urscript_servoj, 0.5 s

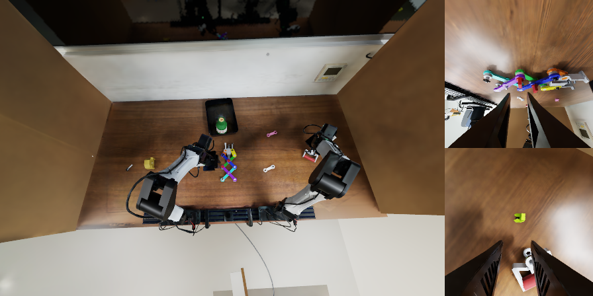R joints -33 111 66 -16 12 22, 362 -521 54, 29 -44 -85, -84 -54 0, 43. L joints -24 96 56 -38 28 -111, 257 47 75, -5 -50 -86, 100 -9 0, 26. Camera 28 26 910, 37 0 -93, -4 -100 -1
servoj([-0.5754, 1.9290, 1.1465, -0.2763, 0.2119, 0.3921]) # right
rq_move(142) # right
servoj([-0.4161, 1.6741, 0.9705, -0.6650, 0.4968, -1.9399]) # left
rq_move(185) # left

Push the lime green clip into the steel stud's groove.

servoj([-0.5819, 1.9787, 1.1859, -0.2385, 0.2316, 0.3991]) # right
servoj([-0.4160, 1.6741, 0.9705, -0.6650, 0.4951, -1.9399]) # left
rq_move(183) # left
